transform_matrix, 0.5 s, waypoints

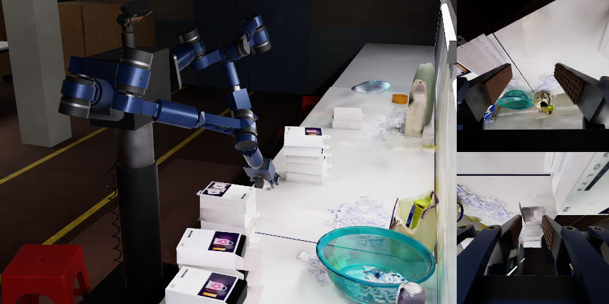R 504 -100 237, 1 73 -68, -100 1 1, 31. L 351 170 303, 35 -13 -93, 35 94 0, 61. Camera 934 -1679 946, -32 88 -34, 94 34 0
right matrix: -0.016 -1.000 0.006 0.504 -0.683 0.015 0.730 -0.100 -0.730 0.008 -0.683 0.237; gripper: 0.031
left matrix: -0.870 0.345 0.353 0.351 0.320 0.939 -0.128 0.170 -0.376 0.002 -0.927 0.303; gripper: 0.061

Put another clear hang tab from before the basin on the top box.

right matrix: 0.036 -0.999 -0.037 0.478 -0.686 -0.052 0.726 -0.101 -0.727 -0.001 -0.687 0.238; gripper: 0.027
left matrix: -0.869 0.345 0.354 0.351 0.320 0.939 -0.129 0.170 -0.377 0.001 -0.926 0.303; gripper: 0.059
